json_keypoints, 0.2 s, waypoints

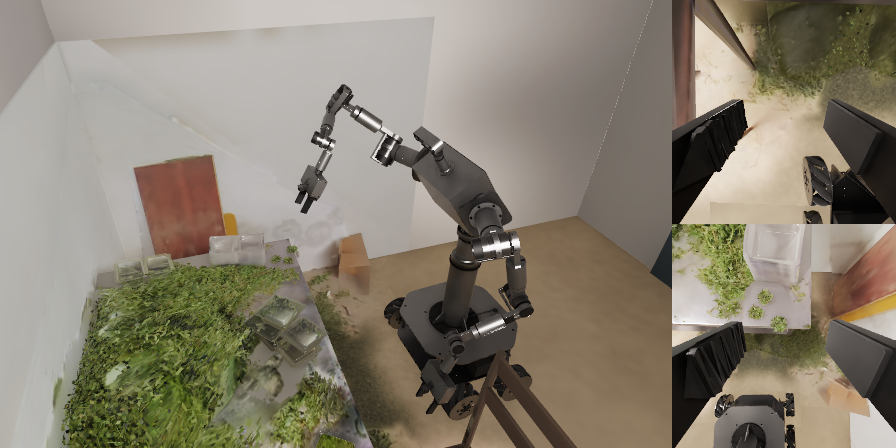R 724 -276 218, 47 0 -88, 0 -100 0, 72. L 464 444 -338, 35 0 -94, -2 -100 0, 72. Base. Camera 1190 1351 1273, -30 -77 -56, -93 36 0
{"right": {"points": [667.9, -275.9, 323.5, 724.6, -230.0, 217.7, 724.3, -321.8, 217.5]}, "left": {"points": [422.3, 444.1, -225.8, 463.3, 397.8, -338.4, 465.0, 489.8, -338.0]}, "base": [0.0, 0.0, 0.000]}

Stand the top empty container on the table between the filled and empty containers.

{"right": {"points": [668.0, -276.1, 323.4, 724.7, -230.2, 217.6, 724.4, -321.9, 217.4]}, "left": {"points": [422.5, 444.0, -225.7, 463.6, 397.8, -338.3, 465.2, 489.7, -337.9]}, "base": [9.6, 0.6, 0.000]}
